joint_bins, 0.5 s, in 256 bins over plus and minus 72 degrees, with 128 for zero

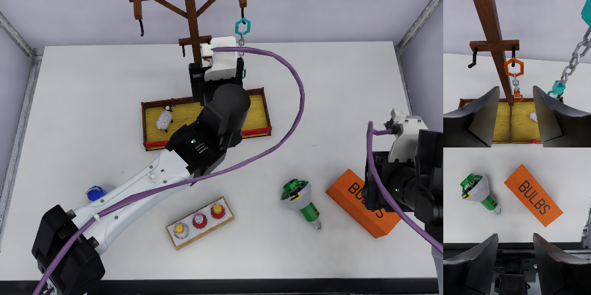R joints -6 68 79 -72 -3 -5, 235 -322 249, 49 1 -87, 1 -100 0, 47. L joints -47 118 102 6 -53 -7, 489 -6 285, 99 14 -10, 14 -99 -2, 46. Camera 68 -35 899, 37 2 -93, 0 -100 -2

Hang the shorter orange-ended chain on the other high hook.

128 128 128 128 128 128 142 131 130 130 129 132 129 137
